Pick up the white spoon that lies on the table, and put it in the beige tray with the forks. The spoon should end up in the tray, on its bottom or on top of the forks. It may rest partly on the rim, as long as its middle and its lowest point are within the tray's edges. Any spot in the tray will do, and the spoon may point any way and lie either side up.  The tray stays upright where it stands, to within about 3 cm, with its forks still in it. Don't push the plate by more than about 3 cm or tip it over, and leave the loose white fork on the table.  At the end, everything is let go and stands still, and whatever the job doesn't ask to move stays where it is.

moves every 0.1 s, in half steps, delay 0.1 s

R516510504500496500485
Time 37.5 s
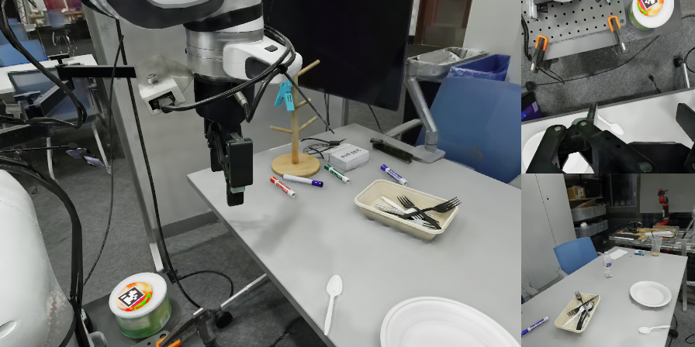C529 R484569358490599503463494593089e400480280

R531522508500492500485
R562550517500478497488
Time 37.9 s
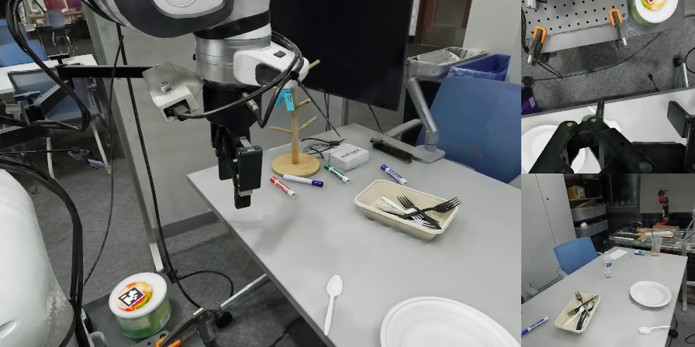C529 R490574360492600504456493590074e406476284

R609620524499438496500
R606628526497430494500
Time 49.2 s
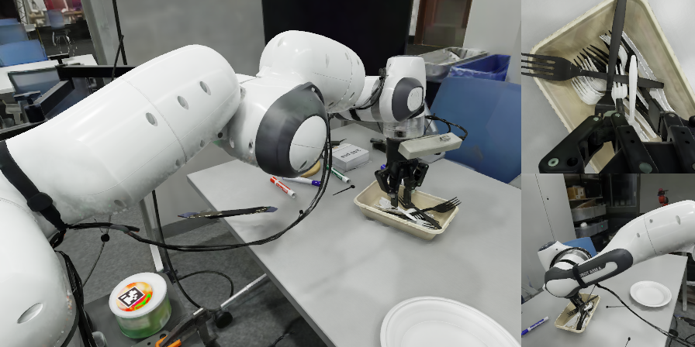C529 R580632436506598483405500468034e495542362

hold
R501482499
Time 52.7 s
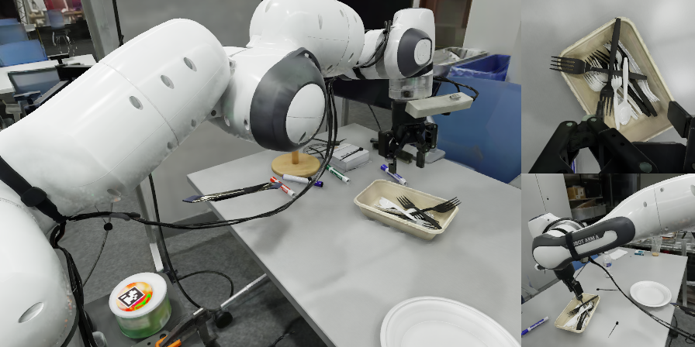C529 R580609437505599484405500468074e494534362

Re500486497
Re500486497
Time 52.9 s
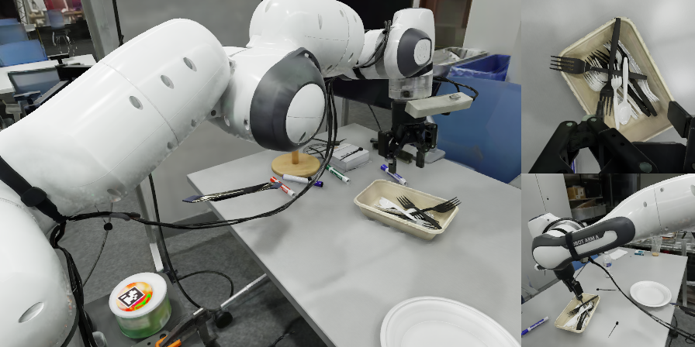C529 R580609437505598484405500468074e494534362

Re500486497
Re500486497
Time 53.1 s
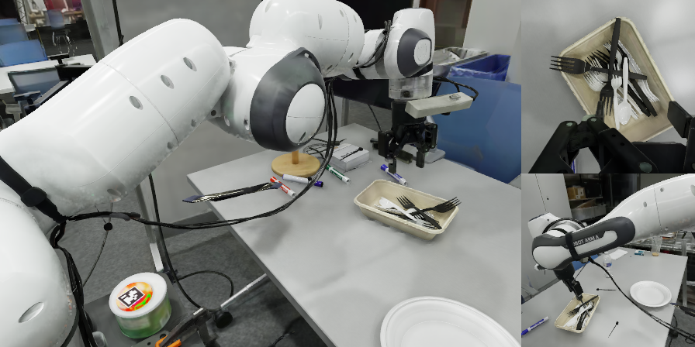C529 R580609437505598483405500468074e494534362

Re500486497
Re500486497
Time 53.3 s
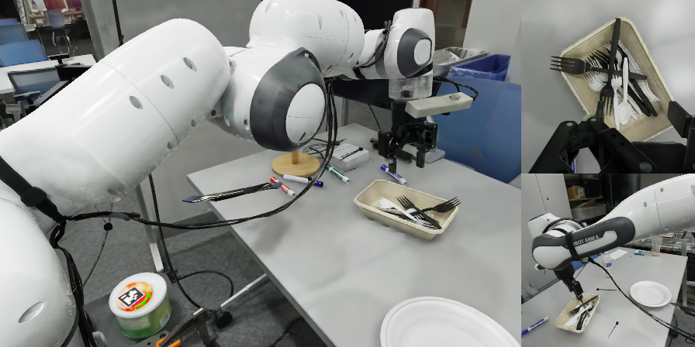C529 R580609437505598483405500468074e494534362

Re500486497
Re500488497
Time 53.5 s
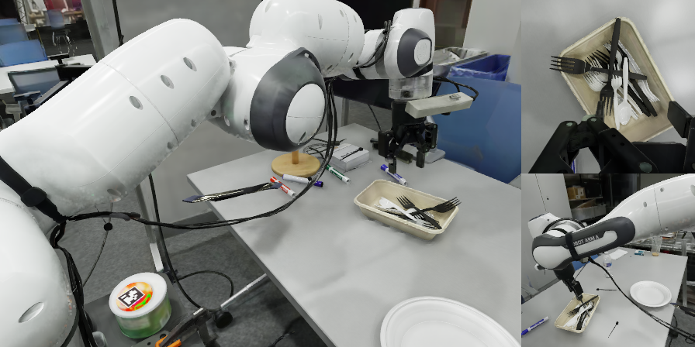C529 R580609437505598483405500468074e494534362

Re500488497
Re500486497
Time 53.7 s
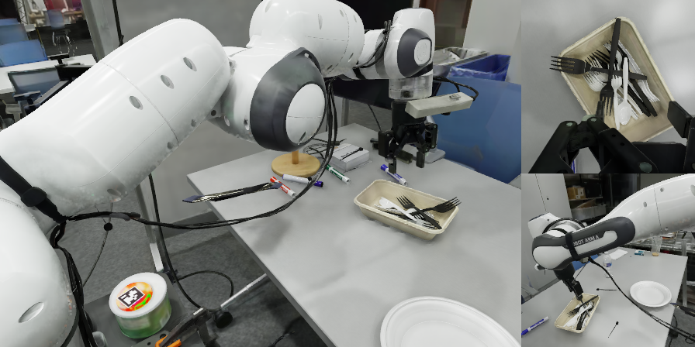C529 R580609437505598483405500468074e494534362

Re500488497
Re500486497
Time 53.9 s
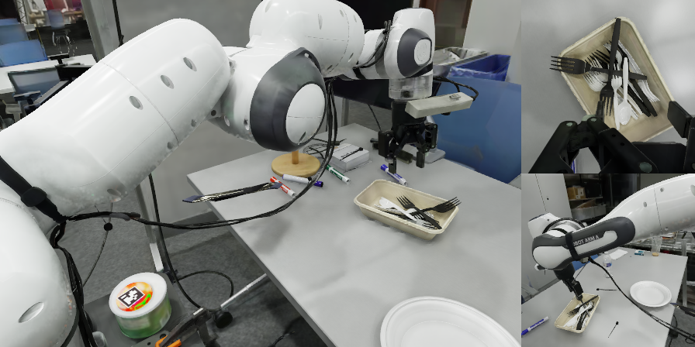C529 R580609437505598483405500468074e494534362

done
